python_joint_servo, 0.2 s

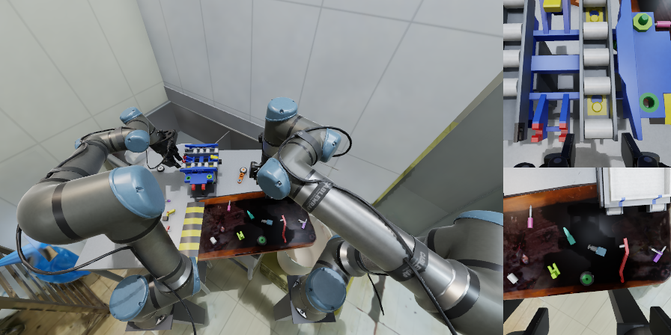R joints -42 -69 -104 -98 92 47, 320 -144 359, 0 -1 -100, 0 -100 1, 88. L joints -70 -101 -100 -75 70 109, 565 272 196, 1 -37 -93, -100 -3 0, 44. Camera -92 -51 951, 63 -4 -77, -4 -100 2
right.servo_j([-0.740, -1.201, -1.810, -1.709, 1.597, 0.826])
right.gripper.move(0.088)
left.servo_j([-1.217, -1.761, -1.742, -1.310, 1.228, 1.906])
left.gripper.move(0.044)

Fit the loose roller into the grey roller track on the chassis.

left.servo_j([-1.214, -1.755, -1.736, -1.320, 1.230, 1.909])
left.gripper.move(0.055)
